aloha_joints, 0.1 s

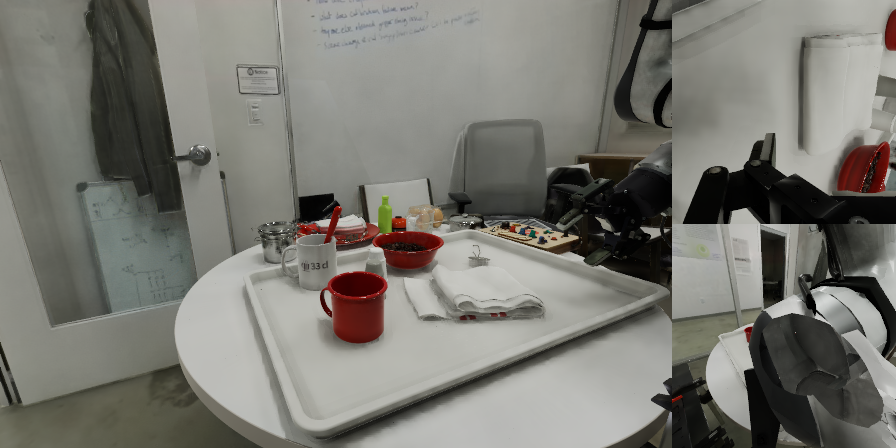R joints -11 25 -29 -138 72 114 -70, 412 -136 97, 36 68 -64, 29 57 77, 84. Camera 136 480 301, 85 -46 -25, -48 -87 -5
[-0.189, 0.432, -0.501, -2.406, 1.262, 1.985, -1.220, 0.99]

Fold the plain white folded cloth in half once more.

[-0.169, 0.463, -0.461, -2.410, 1.334, 2.022, -1.237, 0.52]
